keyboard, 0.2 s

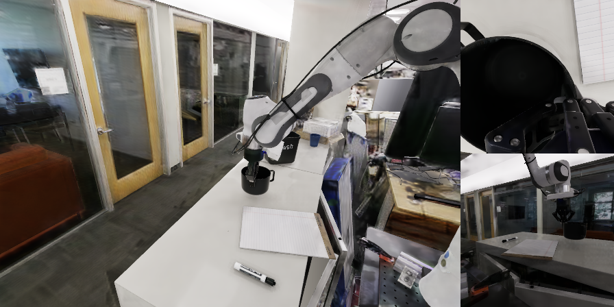R 102 465 777, 3 100 4, -32 5 -95, 4. Camera 565, 1 40 92, 100 -3 0

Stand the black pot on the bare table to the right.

> d1 f6 w1 x4
